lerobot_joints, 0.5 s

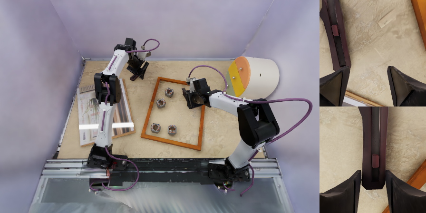R joints 27 103 61 -13 1 3, 364 -123 43, 49 23 -84, 39 -92 -2, 35. L joints -5 146 138 -61 17 26, 540 219 69, 30 -32 -90, -58 -81 10, 58. Camera -118 30 856, 48 4 -88, 9 -100 0
{"right_j1.pos": 26.8, "right_j2.pos": 103.5, "right_j3.pos": 60.8, "right_j4.pos": -13.5, "right_j5.pos": 0.8, "right_j6.pos": 3.3, "right_grip.pos": 41, "left_j1.pos": -5.2, "left_j2.pos": 145.7, "left_j3.pos": 138.4, "left_j4.pos": -61.4, "left_j5.pos": 17.1, "left_j6.pos": 25.6, "left_grip.pos": 67}

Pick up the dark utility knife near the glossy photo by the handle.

{"right_j1.pos": 26.2, "right_j2.pos": 106.9, "right_j3.pos": 59.8, "right_j4.pos": -9.4, "right_j5.pos": 2.6, "right_j6.pos": 3.4, "right_grip.pos": 0, "left_j1.pos": -2.5, "left_j2.pos": 151.5, "left_j3.pos": 148.6, "left_j4.pos": -65.1, "left_j5.pos": 12.0, "left_j6.pos": 27.4, "left_grip.pos": 67}
